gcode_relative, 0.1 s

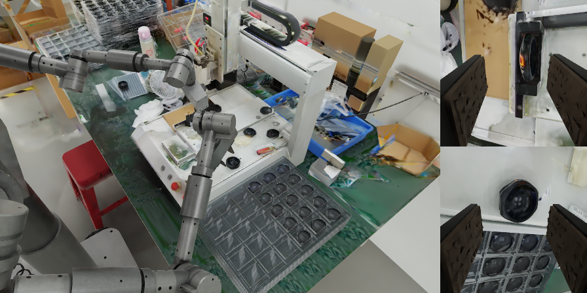R 583 -195 230, 42 15 -90, 85 28 44, 44. L 612 49 287, 24 33 -91, 0 -94 -34, 40. Camera 176 -721 1007, 40 55 -74, 81 -59 0

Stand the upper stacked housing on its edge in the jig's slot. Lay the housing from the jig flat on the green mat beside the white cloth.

T1 G91 G1 X0.7 Y-0.8 Z-4.2 A-0.4 B0.4 C0.4 S35.7
T2 G91 G1 X0.4 Y0.8 Z-4.3 A0.0 B0.2 C0.0 S34.3
